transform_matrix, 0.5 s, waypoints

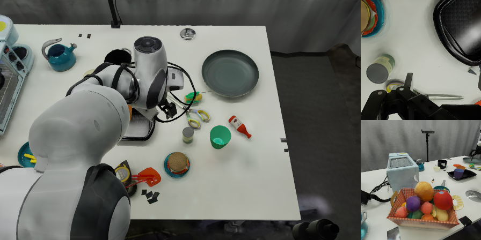R 599 -319 128, 0 -1 -100, 85 52 -1, 87. Camera 135 -248 974, 43 -14 -89, -31 -95 0
matrix: -0.524 0.851 -0.002 0.599 0.851 0.524 -0.010 -0.319 -0.008 -0.007 -1.000 0.128; gripper: 0.087

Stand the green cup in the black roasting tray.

matrix: -0.600 0.800 -0.006 0.468 0.800 0.600 -0.004 -0.493 0.000 -0.007 -1.000 0.130; gripper: 0.088
